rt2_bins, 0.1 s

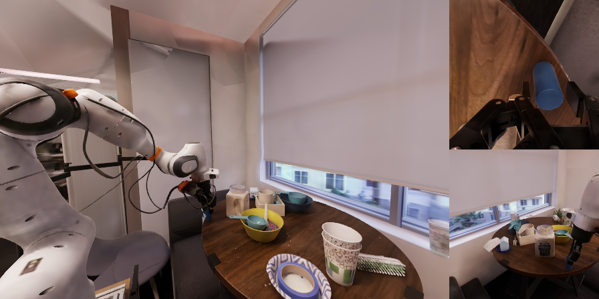R 438 202 54, 19 8 -98, -35 94 1, 44. Camera 216 -455 401, 43 90 -7, 90 -44 -2

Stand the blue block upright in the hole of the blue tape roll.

0 128 128 128 128 128 128 137
